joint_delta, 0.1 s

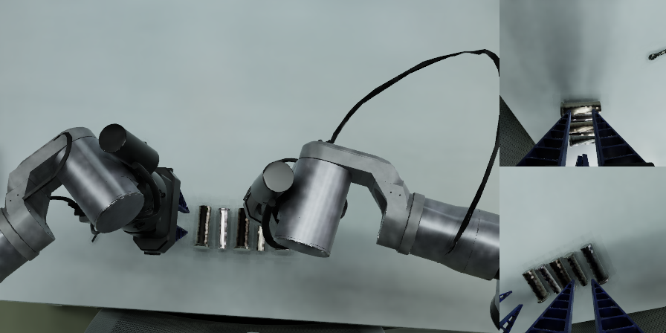R joints -63 -32 68 -96 -57 76 11, 325 -13 58, 11 12 -99, -41 -90 -15, 25. L joints -34 46 -39 -102 61 78 -46, 326 129 48, 0 -25 -97, 100 0 0, 31. Camera 141 14 1122, 25 2 -97, 6 -100 0

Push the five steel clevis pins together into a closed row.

R575478418482508513628501 L498498499502500500502500
